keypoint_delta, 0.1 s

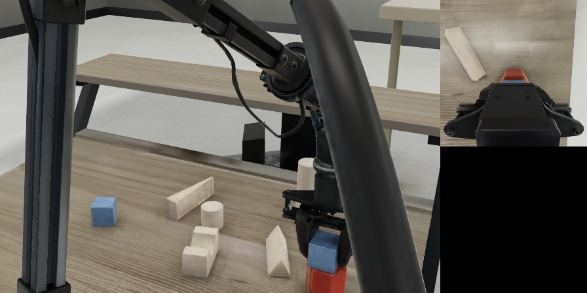R 112 320 488, 3 100 2, 88 -1 -47, 28. Camera 378, 0 39 92, 100 0 0

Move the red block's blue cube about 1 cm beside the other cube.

R499483499524499486474499513
